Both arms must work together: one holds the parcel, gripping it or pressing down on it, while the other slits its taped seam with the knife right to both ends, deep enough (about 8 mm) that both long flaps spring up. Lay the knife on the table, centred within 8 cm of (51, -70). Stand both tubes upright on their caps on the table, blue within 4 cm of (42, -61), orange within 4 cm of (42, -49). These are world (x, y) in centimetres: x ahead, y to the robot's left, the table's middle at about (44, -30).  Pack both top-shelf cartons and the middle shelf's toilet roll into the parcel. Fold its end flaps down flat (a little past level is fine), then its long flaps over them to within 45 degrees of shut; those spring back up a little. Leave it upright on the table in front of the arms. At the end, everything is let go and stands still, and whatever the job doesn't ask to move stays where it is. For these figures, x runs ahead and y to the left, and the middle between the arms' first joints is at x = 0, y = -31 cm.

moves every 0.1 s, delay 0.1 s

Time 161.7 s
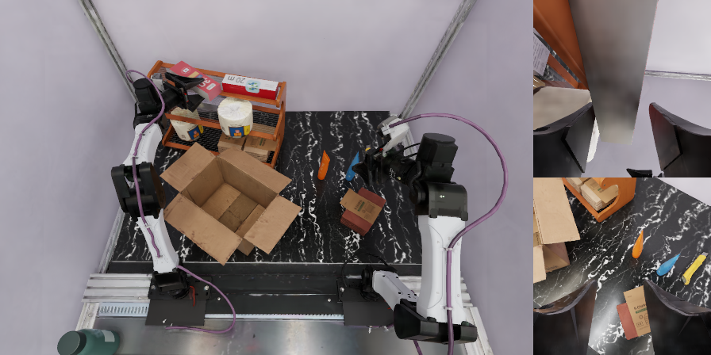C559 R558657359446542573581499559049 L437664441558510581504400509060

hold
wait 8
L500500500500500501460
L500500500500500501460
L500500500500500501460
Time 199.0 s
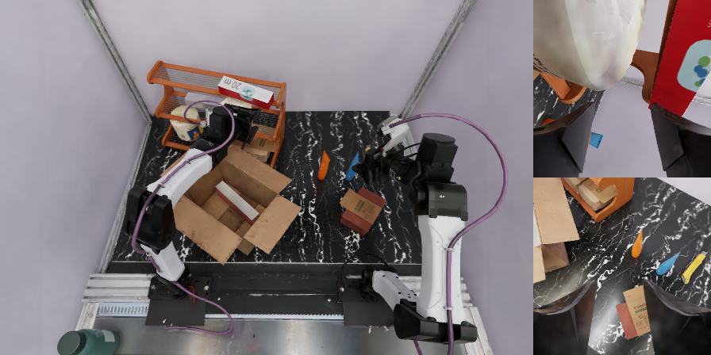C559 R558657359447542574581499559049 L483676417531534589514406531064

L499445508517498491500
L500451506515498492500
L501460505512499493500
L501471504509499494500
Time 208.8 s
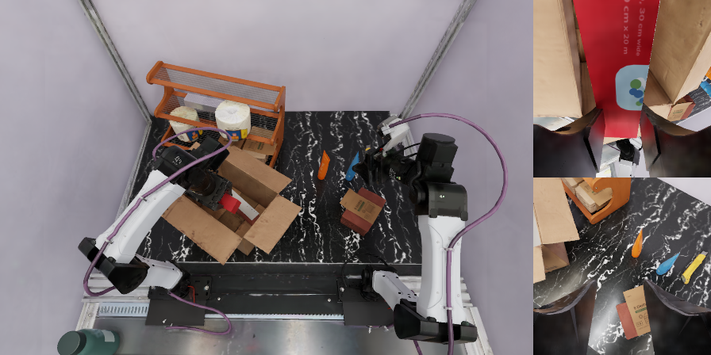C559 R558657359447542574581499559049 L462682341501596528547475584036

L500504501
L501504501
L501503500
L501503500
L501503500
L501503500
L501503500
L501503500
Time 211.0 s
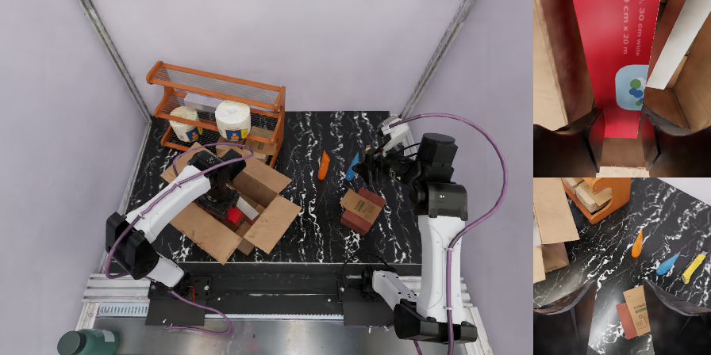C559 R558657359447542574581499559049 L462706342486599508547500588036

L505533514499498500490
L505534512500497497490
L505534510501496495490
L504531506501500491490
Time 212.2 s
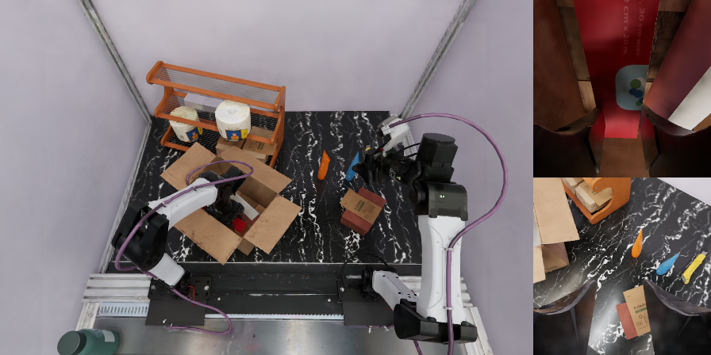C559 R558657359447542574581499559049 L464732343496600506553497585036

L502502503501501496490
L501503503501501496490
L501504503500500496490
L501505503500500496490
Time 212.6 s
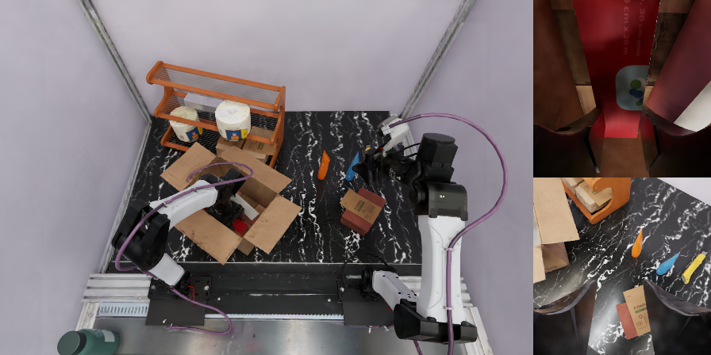C559 R558657359447542574581499559049 L465734343497600507554496584035

L501503502500500497490
L501502502499500497490
L500501502499500497490
L500501502499500497490
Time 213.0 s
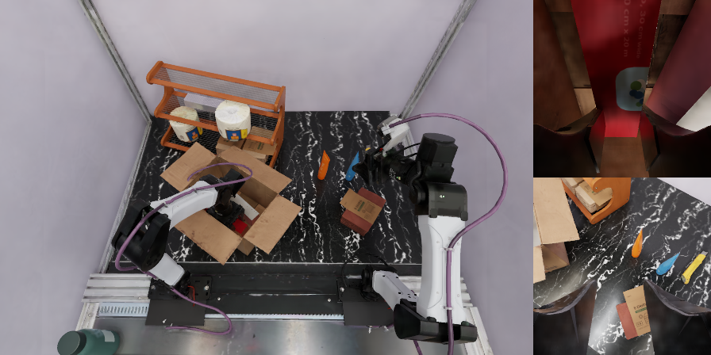C559 R558657359447542574581499559049 L465735344498600507554495584035

L500501502499500497490
L500501502499500497490
L500501501
hold
hold
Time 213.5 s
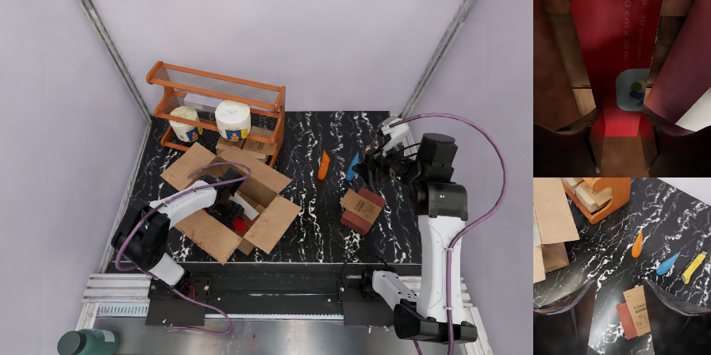C559 R558657359447542574581499559049 L465735344500600507553495584035

hold
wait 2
L500501500500501500514
L500501500500501500513
L500501500500501500512
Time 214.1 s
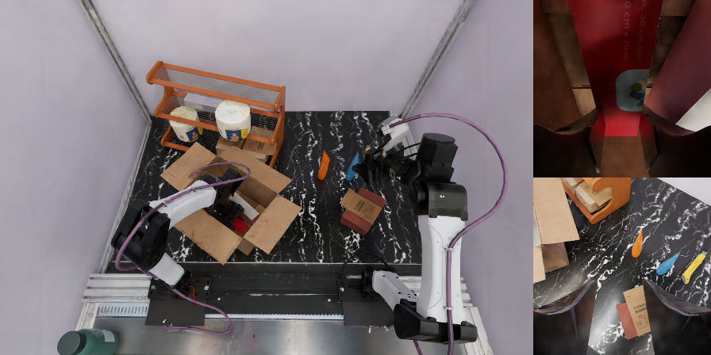C559 R558657359447542574581499559049 L465735344501600507554494584041

hold
L500498499
L500498498
L500498498
L500498499
hold
L501490500
L501481500
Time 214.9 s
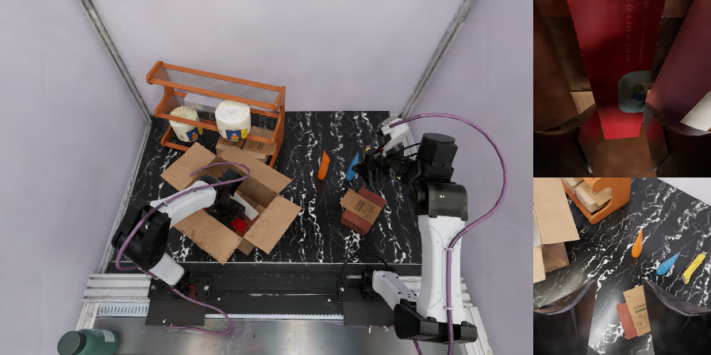C559 R558657359447542574581499559049 L465736344501600507554494584047

L501473501500498501500
L503465504502497501500
L502463506503492506500
L500463506503486511500
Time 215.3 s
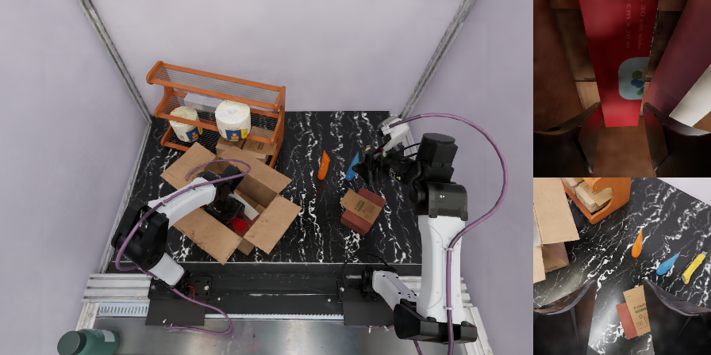C559 R558657359447542574581499559049 L465731344499600505553496584047

L497460504503489513500
L494459501502493513500
L489460496502496511500
L487460492501498509500
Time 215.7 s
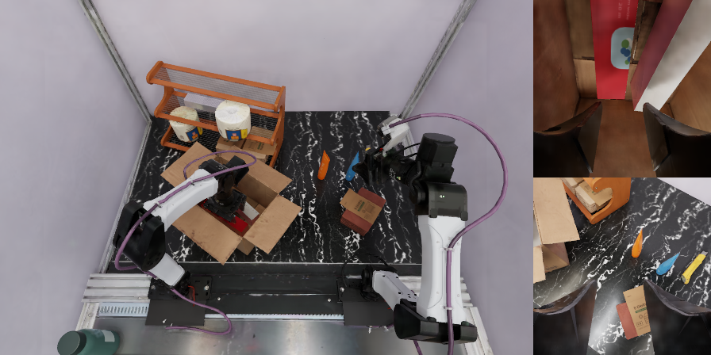C559 R558657359447542574581499559049 L466719346492599507547497588047

L487459488502499506500
L489455487505500504500
L491449490508500501500
L493445493510500499500
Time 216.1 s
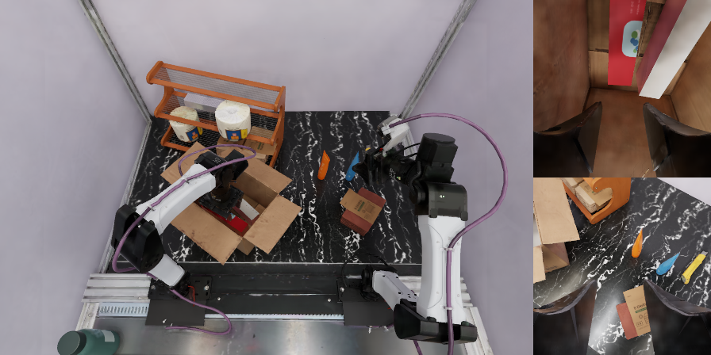C559 R558657359447542574581499559049 L464709344488599507546499589047

L494455496508499499500
L493460503508500496500
L492462509508501494500
L489467524510504488460
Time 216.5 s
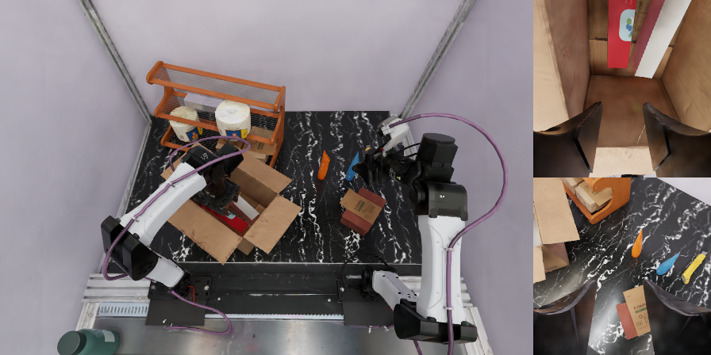C559 R558657359447542574581499559049 L463697344492599514546492588047

L486471535512508483460
L490480529510509485465
L495482533514514485493
L500483536517519485500
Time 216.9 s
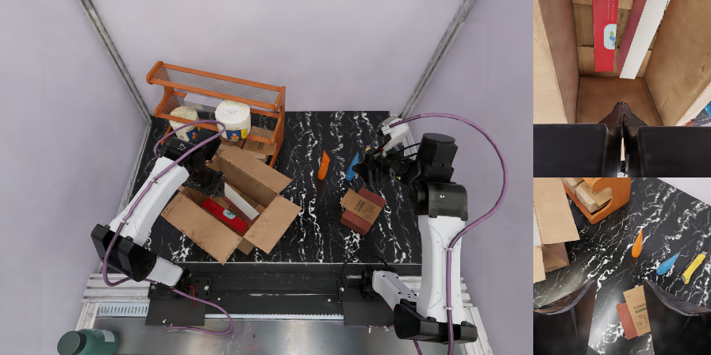C559 R558657359447542574581499559049 L457692351502598519545482588001

L498482542521521484500
L494482545524522486500
L497484543526524489500
L499484540527525491500
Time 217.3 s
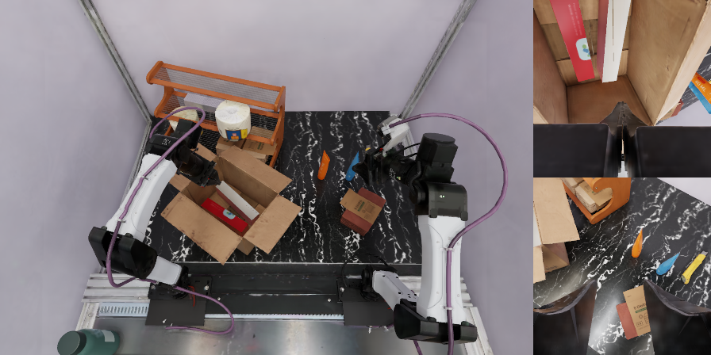C559 R558657359447542574581499559049 L454689362518594530553465577000

L499484540529525493500
L498484540530525494500
R489507507496501500460 L498485537528523496500
R477514513492501499460 L500485533527521498500
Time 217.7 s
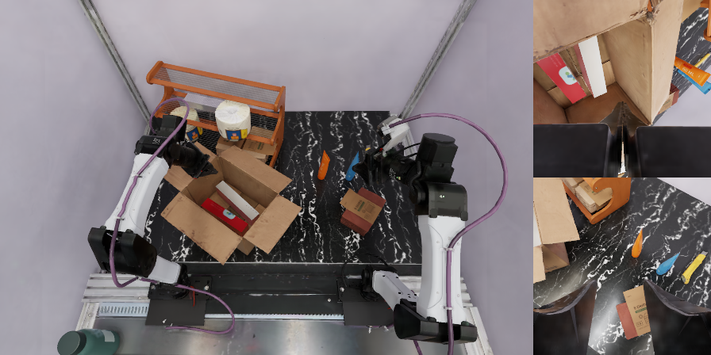C559 R558657359447542574581499559044 L451687372531585543563448558000

R469519518490502499470 L501485530525519499500
R469522524490507498500 L500488529523518499500
R473521528491512497500 L499489529522517500500
R474518527493513497500 L498490529522516500500
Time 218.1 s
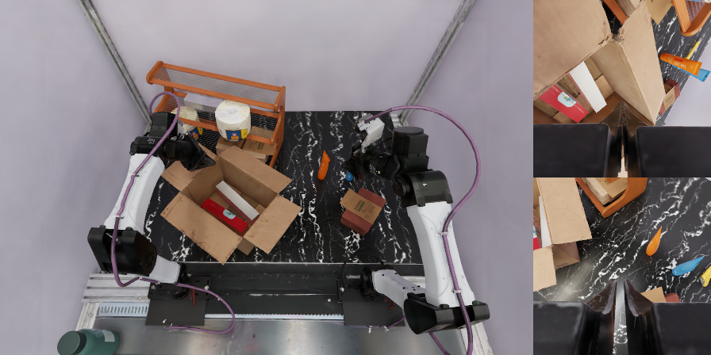C559 R547664362445551566579505561006 L450684378539576552570439537000

R474515527496516497500 L499491527522516501500
R474514528498518498500 L499490527523515501500
R473512529499518498500 L499489526523515502500
R473511530501519498500 L498489527523515502500
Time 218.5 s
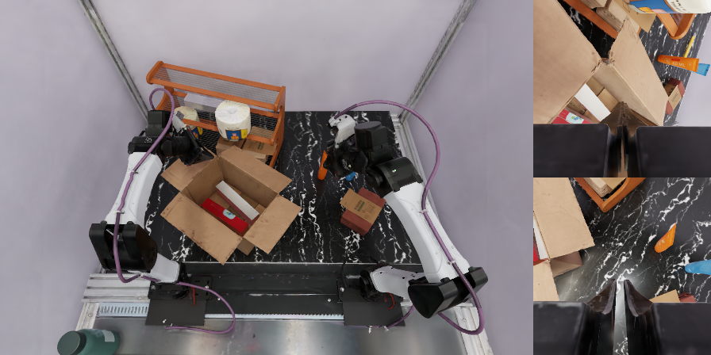C559 R536672367453561564584507555006 L448684384544568558574436520000

R473511531503521498500 L498488527523515503500
R473507531505521499500 L498488526523515503500
R471504531508522500500 L498488526523515504500
R472502533509524501500 L498488525524515504500
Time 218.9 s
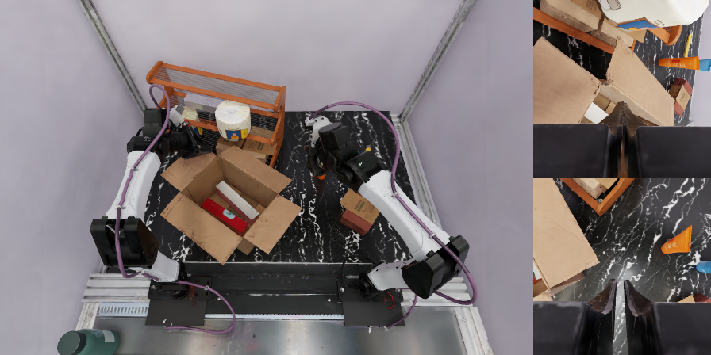C559 R525681373465566567590504543006 L446683390549561562577436502000

R472501532510524501500 L498488524524514504500
R471502532512524501500 L497487525525514504500
R472503531513525501500 L497486526525515505500
R476500528513523502500 L498487524524514505500
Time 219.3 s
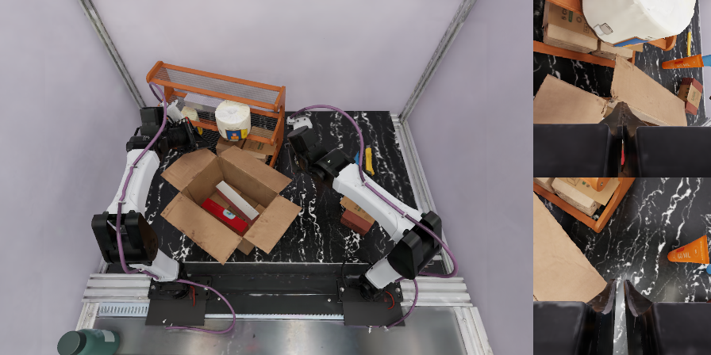C559 R515688380479564574596499528006 L445682395554553566579440484000

R476500528514524502500 L498486524525514506500
R475499529516525503500 L497483525527515506500
R480496524515522503500 L498483522525513505500
R477499524516522503500 L497484523526513506500
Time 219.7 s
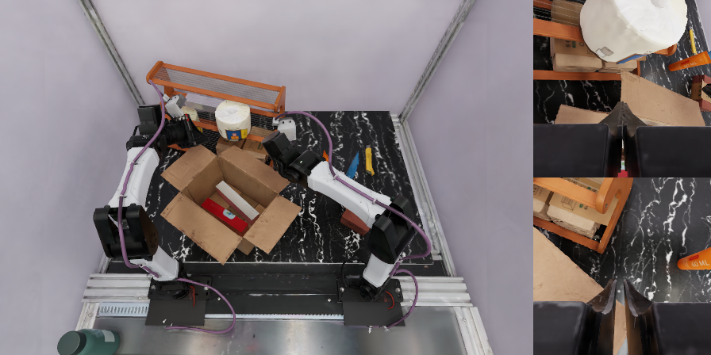C559 R505693387493558581599497510006 L443681401558545568579448467000

R480499523517522503500 L497483523526513507500
R483495521516520503500 L498483520524512506500
R486498519515517502500 L497484520524512507500
R492498518513515502500 L498482520524512507500
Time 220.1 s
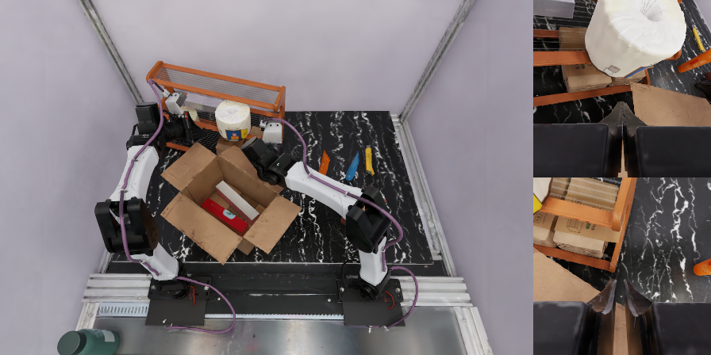C559 R497698392505550586600497495006 L442681406562538568578458453000

R494495518513514502500 L498480519524512507500
R496493514511511502500 L499480516521510505500
R499494512509508501500 L499477515521509505500
R502493510507506501500 L499474514520508504500
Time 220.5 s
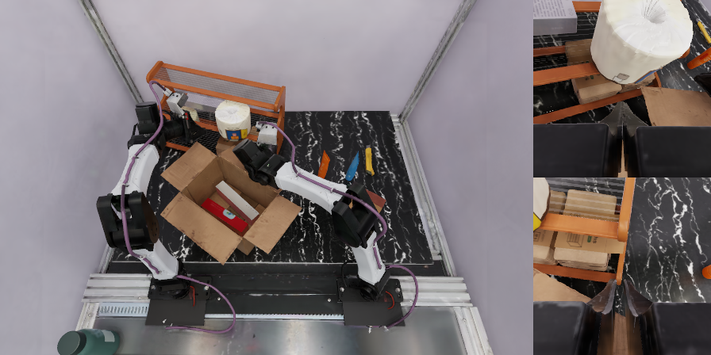C559 R495701397513545589599498486006 L441682409566534567575467443000

R503493510506505501500 L499474514520507504500
R504496511505505500500 L498476514519507504500
R506498512504505499500 L498476514519507504500
R507499512504505499500 L498476514518507504500
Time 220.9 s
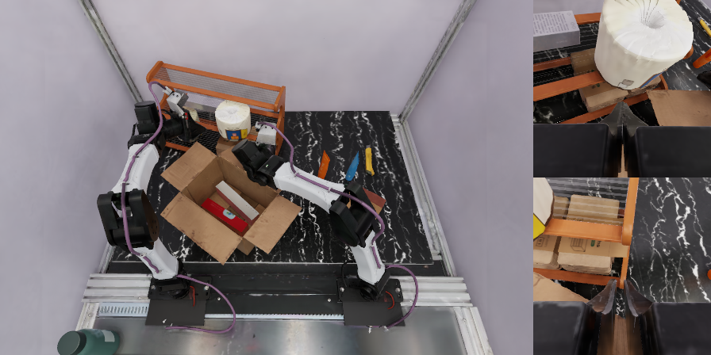C559 R494702398513543589599500486006 L440681411568530567574475437000

R506497511504504499500 L499475513517506503500
R507494510504504499500 L500474511515505503500
R508493509504504499500 L500474508514504502500
R508494507503504498500 L500475507513504501500
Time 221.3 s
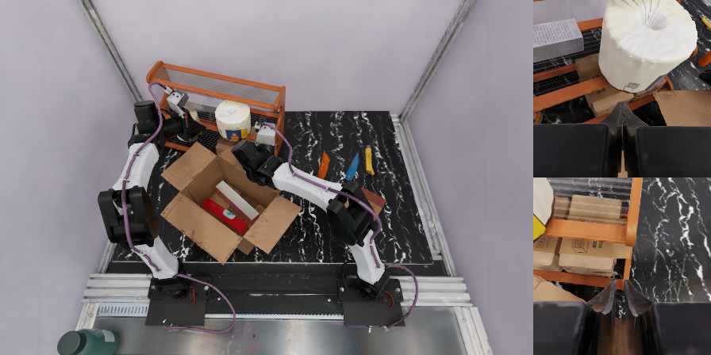C559 R493703399513542590599501485006 L440681413569528567572480434000

R508495506503504498500 L500476506512503501500
R508495506503504498500 L500477506511503501500
R508495506503504498500 L500480505509502501500
R508495505503503498500 L501484504507502501500
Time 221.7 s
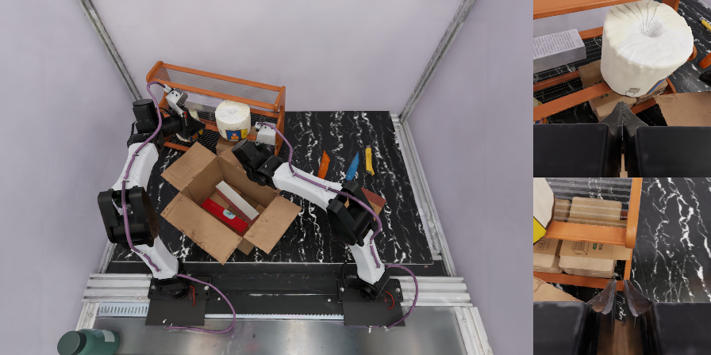C559 R493702400513542590599502485006 L440678414570524567571484431000

R506495504502503498500 L500492502504501500500
R503496502
R501497501
L500503499
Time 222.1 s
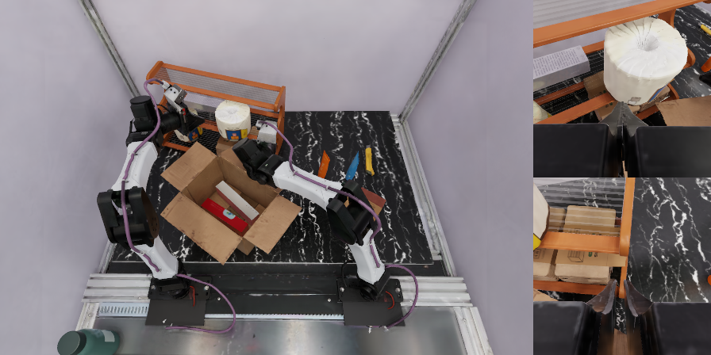C559 R495701401516539591598501482006 L440674415571521567570489429000

R500501499 L500504499
R500502498 L500504499
R500502499 L500504499
R500502498 L500504499
R500502498 L500504499
R500502499 L500503499
L500503499
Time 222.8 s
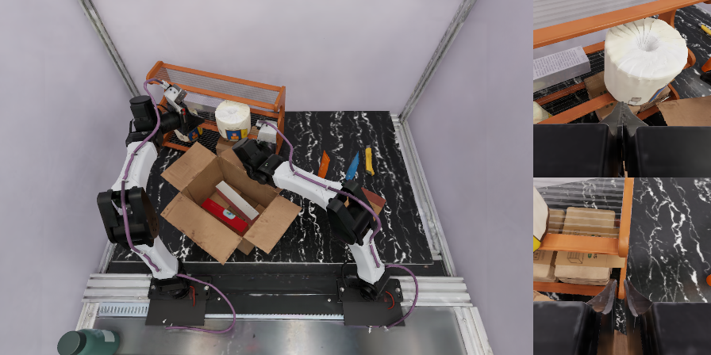C559 R495701401517539590598500481006 L440674415571520567570489429000

L500503499
L500503499
L500503499
L500503499
L500503499
L500503499
L500503499
R501501506 L500503499
R503502512 L500503499
R504502518 L500502499
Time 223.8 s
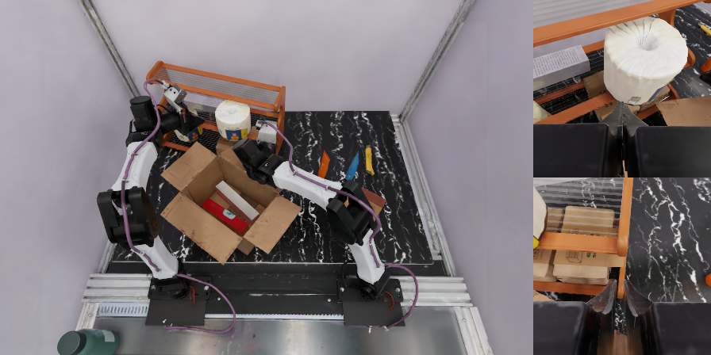C559 R496701401517539590598499481006 L440675415571521567570488429000

R505501522
R501497517
R499495514502498503500
R497494511502498503500
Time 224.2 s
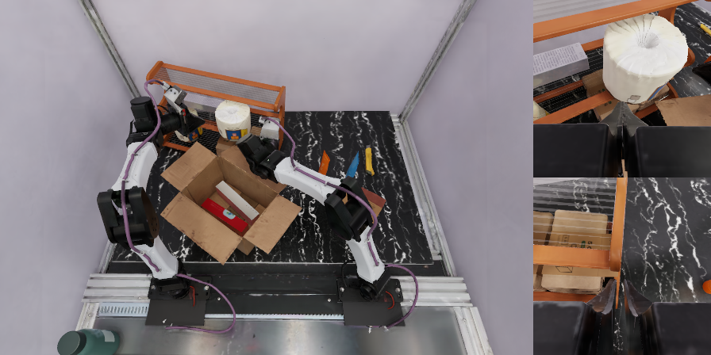C559 R498704406519541589598497480006 L440676414571521567570488430000

R497493512502498503500
R499494513502499503500
R500495514502499503500
R500495513502499503500
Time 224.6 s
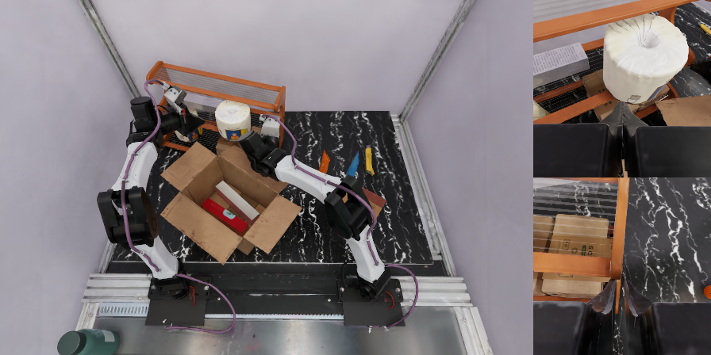C559 R499703408518541589598497481006 L440676414571521567570488430000

R500495512502499503500
R502493514503500503500
R504493517503501503500
R504493517503501504500
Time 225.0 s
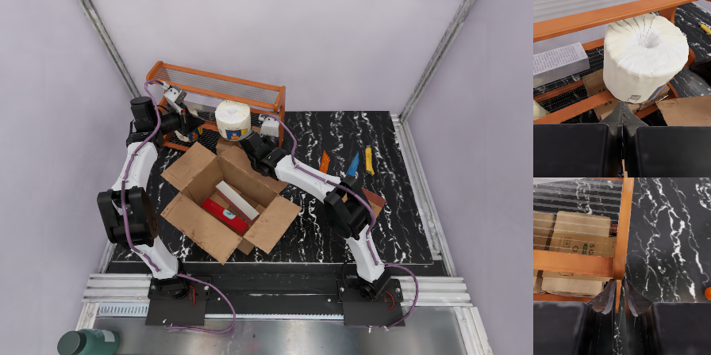C559 R498704409517542589598496483006 L440676415571521567570488430000

R503493516504501504500
R502492513504501505500
R502491511504501504500
R502491511504501505500
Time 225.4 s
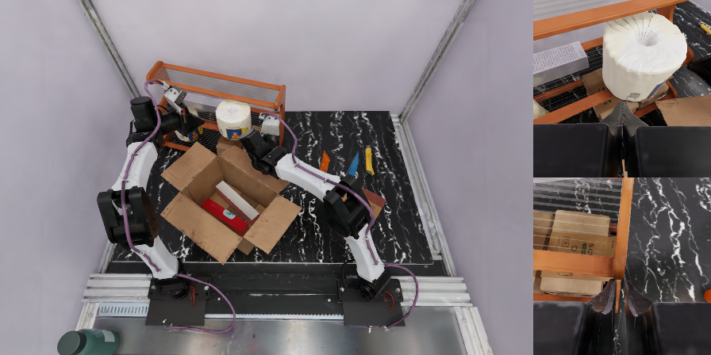C559 R499704410517542589599496483006 L440676415571521567570488430000

R502491511504501505500
R501491511504501505500
R501491509504502504500
R499492506504501503500
R498493503503501502500
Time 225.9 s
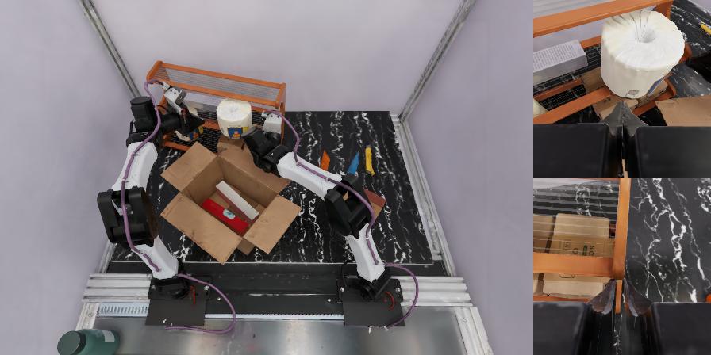C559 R500704412516542589598498483006 L440676415571521567570488430000

R498494501
R497495500
R497495500
R494490488502501501494
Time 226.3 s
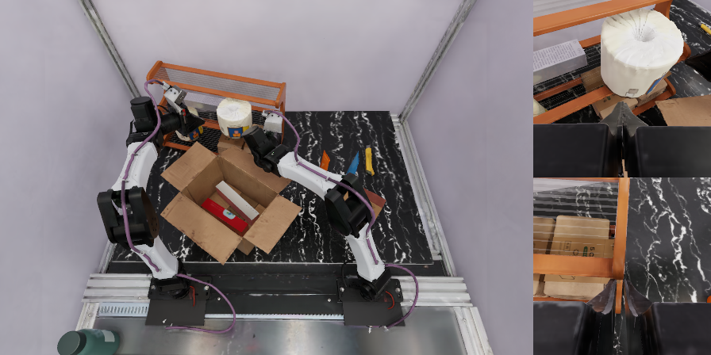C559 R500704413516541590598499483006 L440676415571521567570488430000

R491486476502500501494
R483477472502496503500
R477470469502492504500
R471462473503486504500
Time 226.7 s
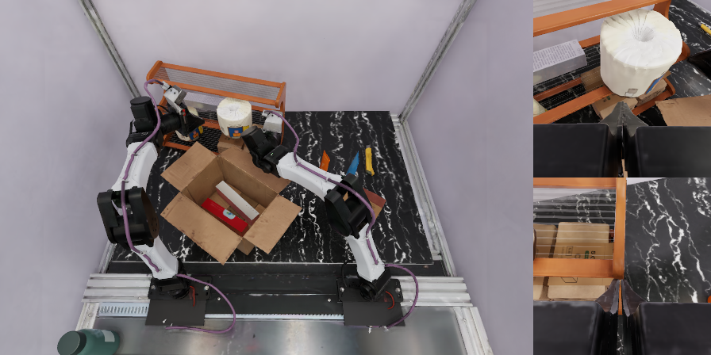C559 R499701412517538591598502481000 L440675414571521567570488430000

R471460480503482503500
R475468487502482501500
R473471490502480500500 L503501508
R471471491503479499500 L506502515500499500500
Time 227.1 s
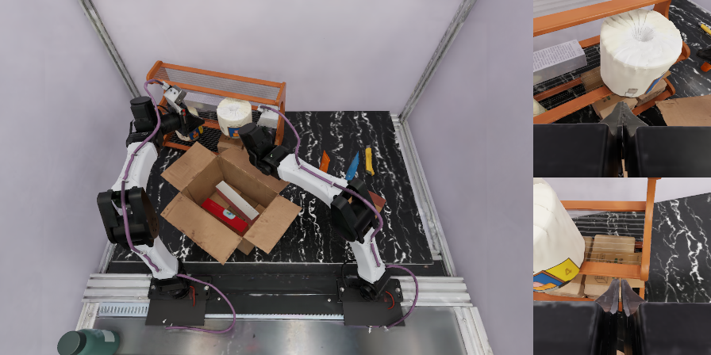C559 R491688411506530595599511491000 L440675414571521567570488430000

R472471491503480499500 L507502518
R474470494505481499500 L509503525
R477472496505482498500 L512501529501499500500
R481478497504484497500 L511498529
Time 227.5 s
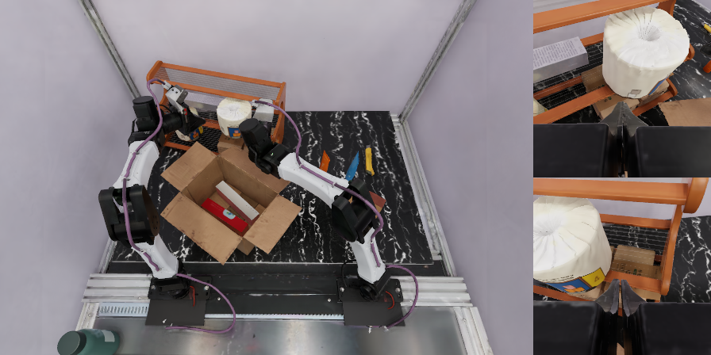C559 R485681413493523597599513504000 L440677417570523568571486431000

R486486499501487497500 L510496525
R491495500499489496500 L508495522503499500500
R495505502497492495500 L507494520503499500500
R497514502495493494500 L507494519503499500500
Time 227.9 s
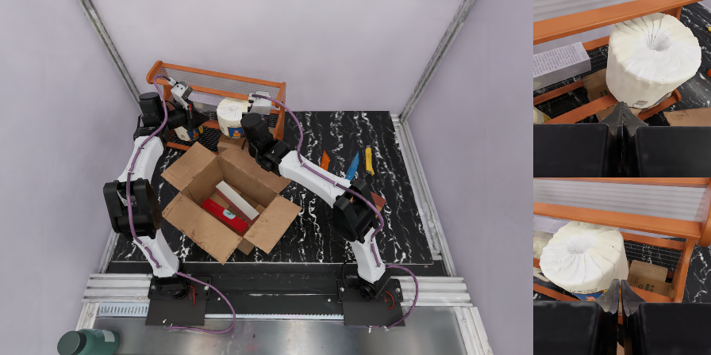C559 R481673415485516597598515513000 L442678421569523568572485432000

R495518501494494493500 L507495519504500501500
R493522501494493493500 L507496518504500501500
R493525501493493493500 L507496518504500500500
R493526499493494493500 L507496517503500500500
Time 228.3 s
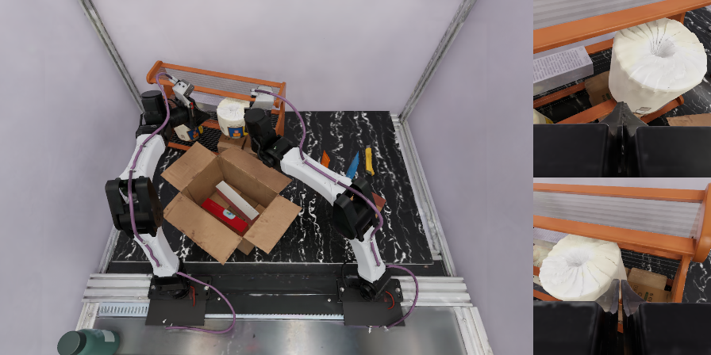C559 R482672418484514598598516514000 L443679424568524569573486433000

R493524497493494493500 L506494515503500500500
R492522493493494493500 L505493513504501500500
R492521492493494493500 L505494511503501500500
R493520492493494493500 L505495511503501500500
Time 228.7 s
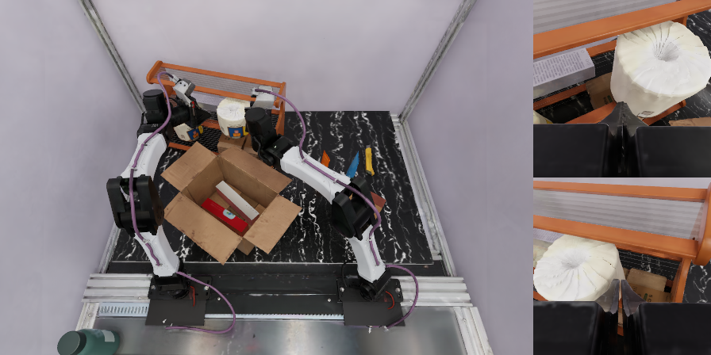C559 R483673419484515598598516514000 L444679425568523570573486433000

R492521492493494493500 L505495511503501500500
R494521492493495493500 L505496509
R496520493494496494500 L503498505
R499516495495498495500 L501498502
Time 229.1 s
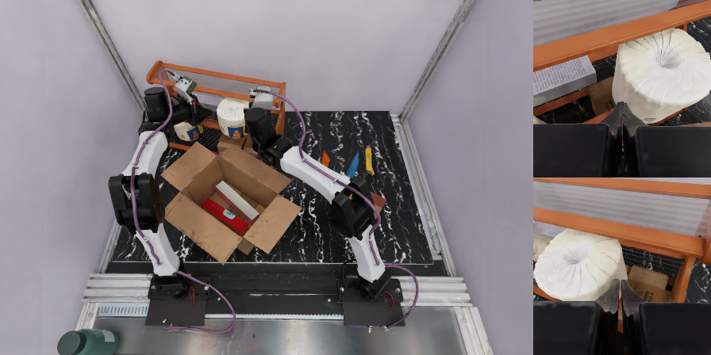C559 R481675419481518597598514517000 L445678427569522569573487432000

R501511497497499497500 L499498501
R501508498498500498500 L499498501
R501505499
R501503499
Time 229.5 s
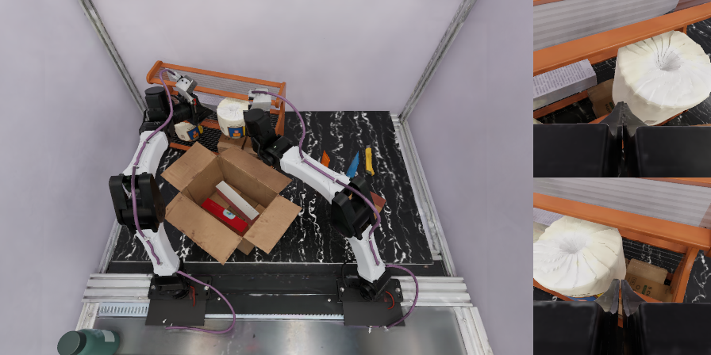C559 R481677418480521596598511518000 L445677428569522569572488432000

R501503499
R501502499
hold
hold
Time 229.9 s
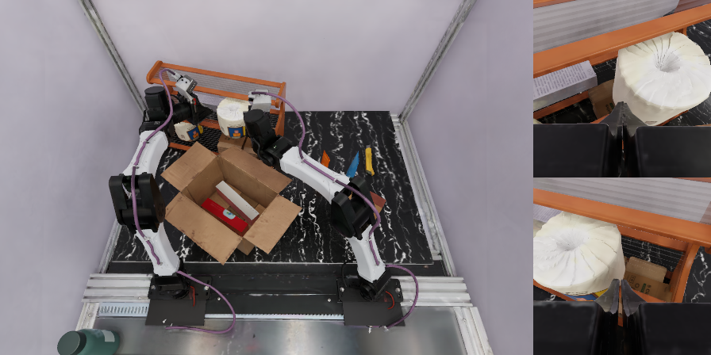C559 R481678418480522595598511518000 L445677428569521569572488432000

R500497500
R500497500
R500497500
R500497500
R500497500
R500497500
R500497500
R500498500
R500497500
R501500511 L504503510
R502502521 L508505519
R501503525 L511506521
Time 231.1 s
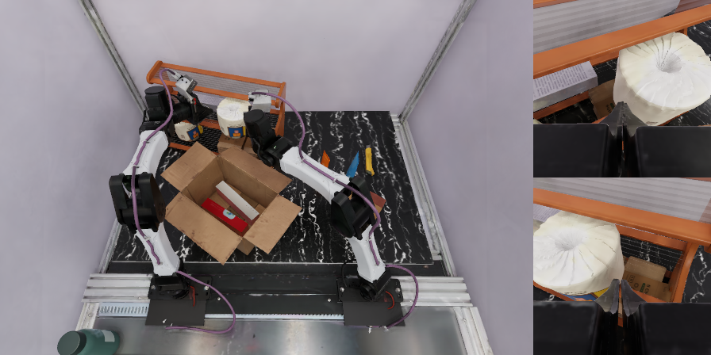C559 R482679418481522596598510517000 L445677429568521570573488432000

R498503525 L514506516
R497501519 L515502505
R494497512 L513496500
R489495505500496501500 L514494496501502499500
